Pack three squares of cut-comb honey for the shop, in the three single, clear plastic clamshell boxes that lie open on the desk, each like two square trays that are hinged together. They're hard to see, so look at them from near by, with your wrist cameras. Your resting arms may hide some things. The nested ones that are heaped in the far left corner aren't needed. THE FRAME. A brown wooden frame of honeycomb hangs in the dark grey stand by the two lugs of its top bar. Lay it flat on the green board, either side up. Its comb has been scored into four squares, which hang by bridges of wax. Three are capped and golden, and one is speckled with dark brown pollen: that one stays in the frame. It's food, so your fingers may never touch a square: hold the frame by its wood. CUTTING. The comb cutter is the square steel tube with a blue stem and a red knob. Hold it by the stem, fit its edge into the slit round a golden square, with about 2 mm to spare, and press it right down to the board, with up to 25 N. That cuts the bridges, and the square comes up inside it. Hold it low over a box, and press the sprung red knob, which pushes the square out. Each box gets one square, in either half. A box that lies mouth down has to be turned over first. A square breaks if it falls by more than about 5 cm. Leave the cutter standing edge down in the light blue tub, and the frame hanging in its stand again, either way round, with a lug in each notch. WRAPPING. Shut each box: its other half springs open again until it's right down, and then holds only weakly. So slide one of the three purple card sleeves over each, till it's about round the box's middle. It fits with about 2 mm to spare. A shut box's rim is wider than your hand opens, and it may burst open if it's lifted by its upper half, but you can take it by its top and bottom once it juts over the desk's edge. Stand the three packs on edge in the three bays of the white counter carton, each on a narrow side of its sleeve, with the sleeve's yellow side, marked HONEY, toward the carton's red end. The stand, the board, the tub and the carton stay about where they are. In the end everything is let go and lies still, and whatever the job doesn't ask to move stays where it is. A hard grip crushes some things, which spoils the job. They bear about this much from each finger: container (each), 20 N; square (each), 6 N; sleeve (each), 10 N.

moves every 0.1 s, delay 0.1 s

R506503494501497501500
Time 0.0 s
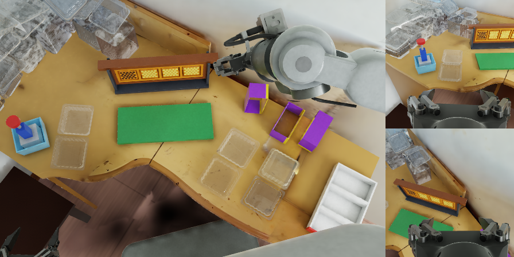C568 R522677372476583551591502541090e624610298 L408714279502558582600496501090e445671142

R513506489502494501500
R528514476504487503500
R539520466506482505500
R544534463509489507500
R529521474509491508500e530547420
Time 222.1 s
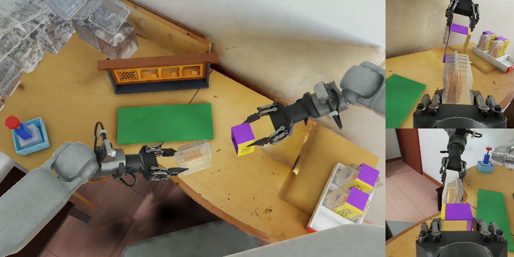C568 R530722342418553480473495596057e628621296 L490735327586547519530483406049e384668244

R476497491495503506500 L503491504511505504500
R478500492 L502493502506503502500
R484498494e500505500 L501499499502501502500
R489499495e501506499
R495499498
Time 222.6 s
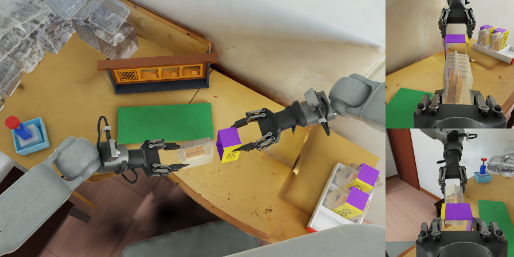C568 R521721339413546480478500597057e627624297 L491731329584550521525498403049e384666245

R498500498
hold
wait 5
R499499498
R498497496
R496497496
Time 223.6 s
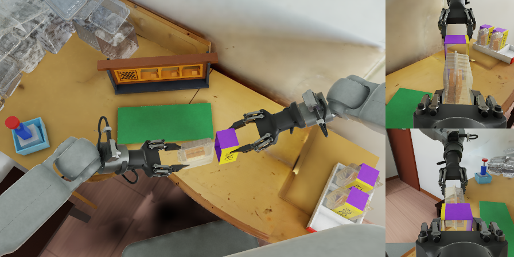C568 R520721337413545480477500597057e627625297 L491731329584550521525498403049e384666245

R494498499
R494499500
R493499499
R492499498
R493499498
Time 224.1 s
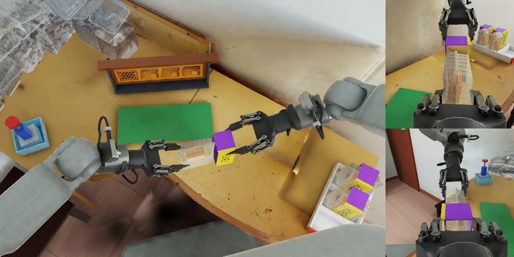C568 R518721336413545480478500598057e627625297 L491731329584550521525498403049e384666245

R493499499
R492499499e500505500
R493499499e500506500
R493500498
R494501498
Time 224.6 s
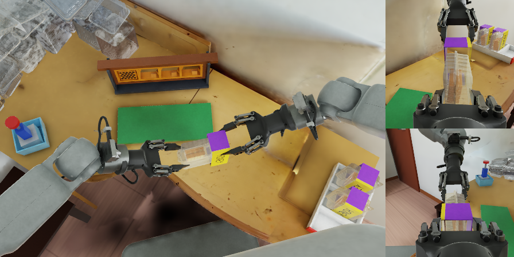C568 R514720336413545480478500597057e627626297 L491731329584550521525498403049e384666245

R494500498
R493500498
R492500498
R493500498
R493500498
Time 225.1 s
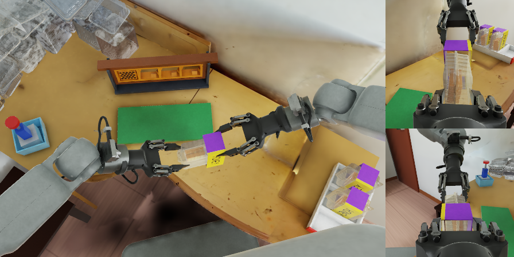C568 R511720335413545480478500598057e626626298 L491731329584550521525498403049e384666245

R493500498
R493500498
R493500498
R493500497
R493500497
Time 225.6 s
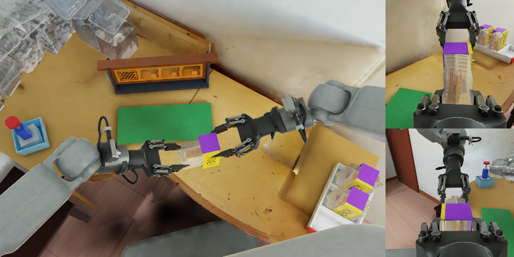C568 R508720334413545480478500598057e625626300 L491731329584550521525498403049e384666245

R493500498
R492500498
R493500498
R493500498
R493500498
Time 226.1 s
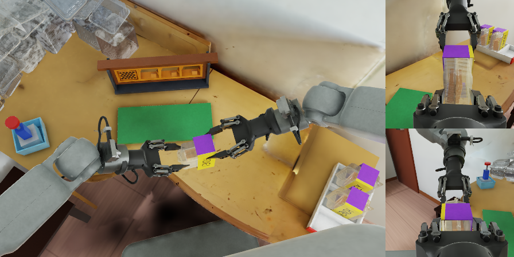C568 R505720333413545480478500598057e624626301 L491731329584550521525498403049e384666245

R493500498
R493500498
R492500498
R493500498
R496500498
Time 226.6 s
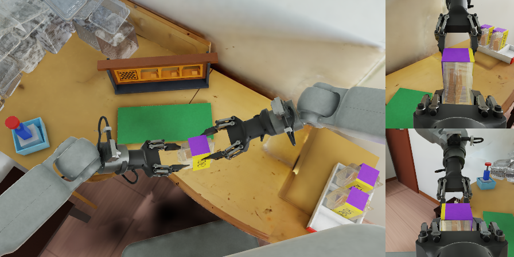C568 R501720332413545480478500597057e622626302 L491731329584550521525498403049e384666245

hold
hold
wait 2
L500500500500500500519
L500500500500500500519
L500500500500500500514
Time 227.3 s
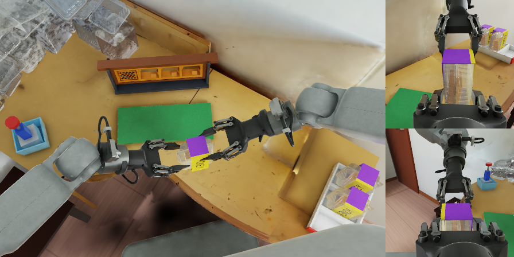C568 R501721332413545480478500597057e622626303 L491731329584550521525498403059e384666245

hold
hold
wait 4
L495497499
L491495498
L481488496
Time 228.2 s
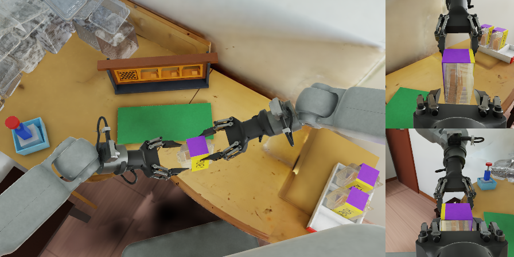C568 R501721332413545480478500597057e622626302 L490731328584550521525498403067e383665244

L474482495
R506497497 L470473497
R511494494 L472467495
R525487489500502501500 L478467496
R535481485 L483472497e493492485
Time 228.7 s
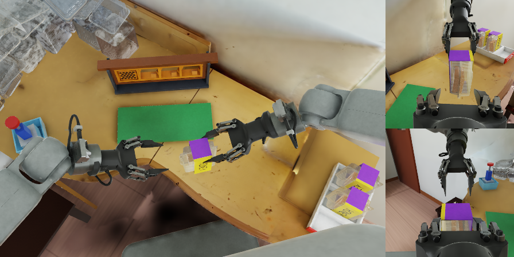C568 R504719330413545480477500597057e625626298 L476720325584550520525498403067e377658236

R543479483500504500500 L490481498e497498490
R544476484501505500500 L493488499
R544476483501506501500 L497496498
R544478484501507502500
R544483484501508502500
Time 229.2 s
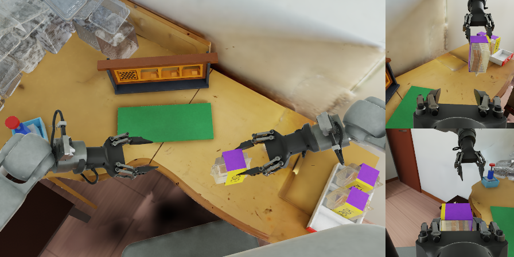C568 R525710319413546483481501598057e641627270 L472712324584550521525498403067e375655232

R545486484501509501500
R546490482500510501500
R547493482501511501500
R548499480500513501500
R548502479500514501500
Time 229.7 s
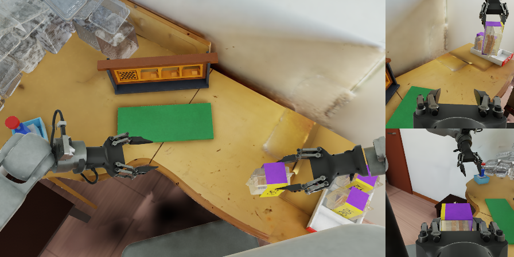C568 R548705310411545496495500600057e645634233 L472712324584550521525498403067e375655232

R548507478500514500500
R548510478500514500500e483484449
R548515478499515500500e484480458
R548519477498516500500
R546522478499517500500
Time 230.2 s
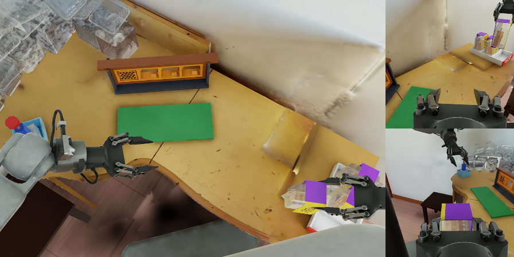C568 R571710299412545516517499598057e638631206 L472712324584550521525498403067e375655232

R545524478499517500500
R545525478499517500500e482498472
R545526478499517500500e482502475
R538527480499514500500
R531527485499512500500
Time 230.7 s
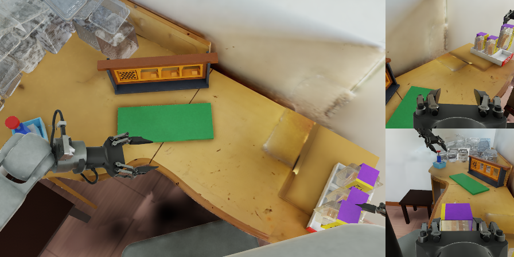C568 R593722289420545539543499590057e630631192 L472712324584550521525498403067e375655232

R517525493500507500500
R507524497e492526495
R502516501e493525496
R502509503
R501504502
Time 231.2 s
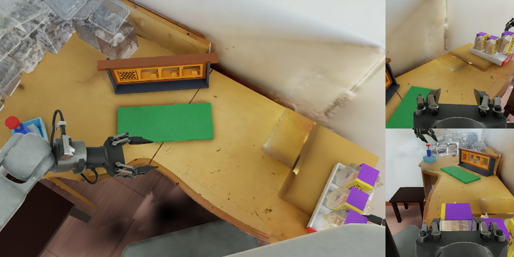C568 R600732286423545545550499586057e626639188 L472712324584550521525498403067e375655232

hold
hold
hold
R501503499
R501506499499501500500
R501507499
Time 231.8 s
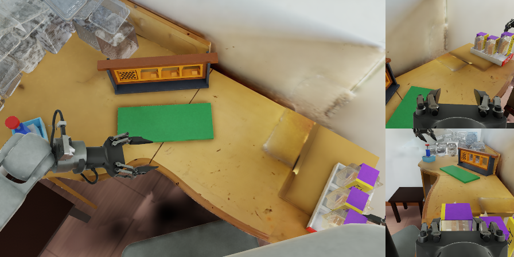C568 R600734286423545545551500586057e626641188 L472712324584550521525498403067e375655232

R500507500e494513497
R500506501e494514497
R501505502
R501506501
R500506500
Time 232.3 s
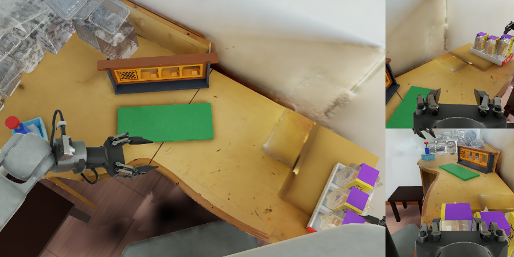C568 R600737286424545546551500586057e624645188 L472712324584550521525498403067e375655232

R500506500
R500507500
R500506501e496510499
R500505501e496510500
R501506502
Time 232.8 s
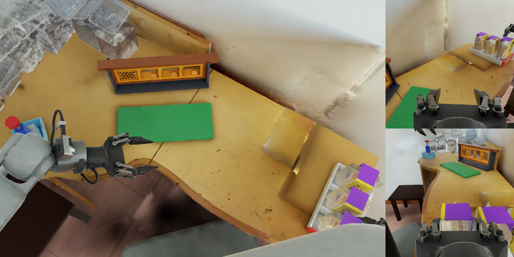C568 R600740286423545545551500586057e624647188 L472712324584550521525498403067e375655232

R501506500
R500506500
R500506500
R500505500
R500503501
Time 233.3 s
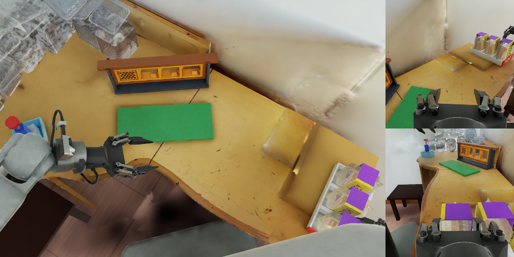C568 R600743286424545546551500586057e623650188 L472712324584550521525498403067e375655232

hold
hold
hold
hold
R501501500500500500510
R501500500500500500510
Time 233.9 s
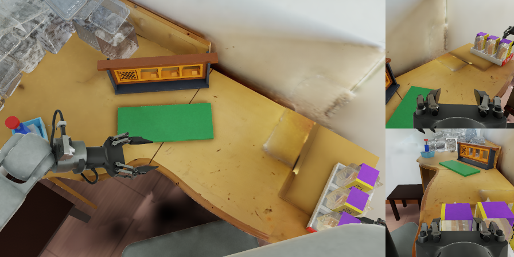C568 R600744286423545546551500586058e623650189 L472712324584550521525498403067e375655232

R500500500500500500507
hold
hold
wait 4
R503498498
R506496496
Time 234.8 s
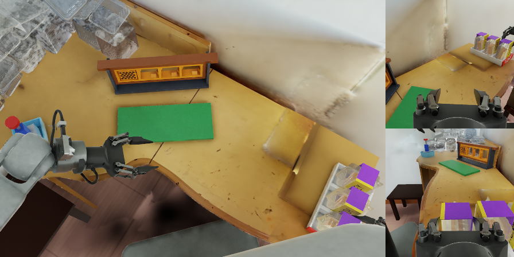C568 R600744286423545546551500586066e624650189 L472712324584550521525498403067e375655232

R513492492
R519490488
R522490487
R520491489
R516493491
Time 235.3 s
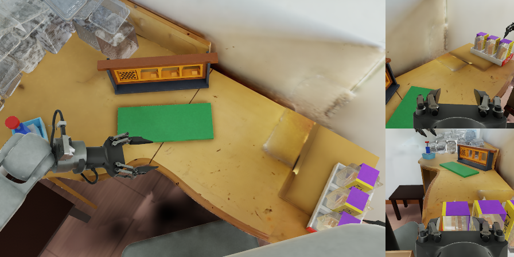C568 R607739282423545546551500586066e624647189 L472712324584550521525498403067e375655232

R515492499
R517489506
R514490508
R509494506e509491508
R504498503e507492506
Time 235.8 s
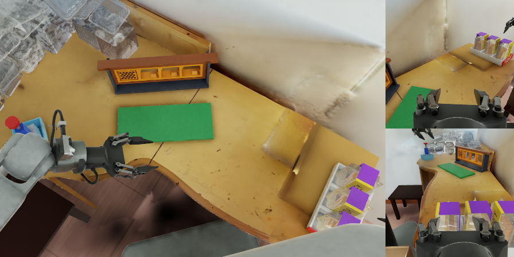C568 R614735284423545546551499586066e626645190 L472712324584550521525498403067e375655232

R502500499
hold
hold
hold
hold
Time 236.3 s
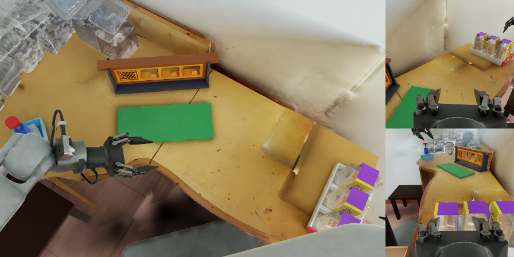C568 R614734284423545546551500586066e628643192 L472712324584550521525498403067e375655232

hold
hold
hold
hold
hold
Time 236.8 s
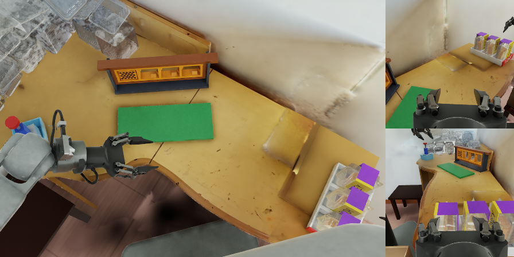C568 R615734284423545546551500586066e628643192 L472712324584550521525498403067e375655232

hold
hold
hold
hold
hold
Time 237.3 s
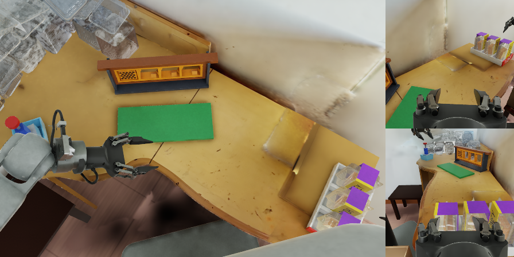C568 R615734284423545546551500586066e628643192 L472712324584550521525498403067e375655232

done
